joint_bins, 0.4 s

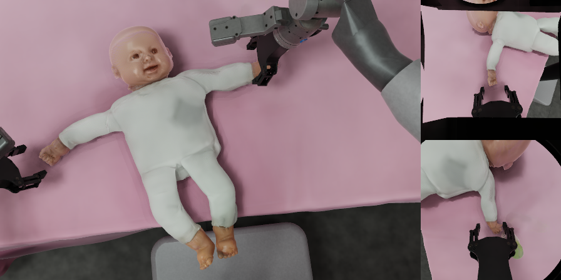R joints 64 20 -72 -53 -1 26 70, 524 -84 74, 0 31 -95, 100 -1 0, 67. L joints 10 64 3 -84 -24 14 -60, 383 378 64, 33 -54 -77, -82 -56 4, 60. Camera 185 51 1018, 20 -3 -98, -13 -99 0

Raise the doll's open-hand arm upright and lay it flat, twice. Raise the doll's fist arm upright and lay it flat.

123 119 126 143 127 121 120 234 112 117 143 137 138 126 130 211
